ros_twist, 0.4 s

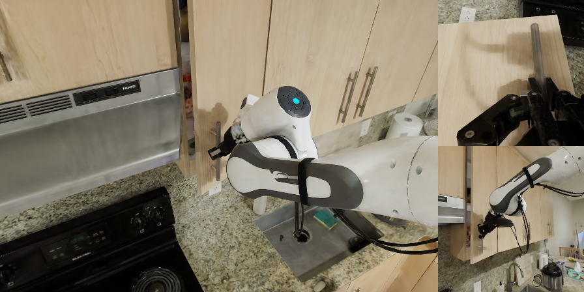R 564 141 737, 63 18 -76, -30 95 -1, 13. Camera -60 385 1276, 74 -29 -61, -37 -93 0

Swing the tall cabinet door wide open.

twist: {linear: {x: -0.109, y: -0.143, z: 0.001}, angular: {x: 0.01, y: 0.01, z: 0.41}}
gripper: {position: 0.000}
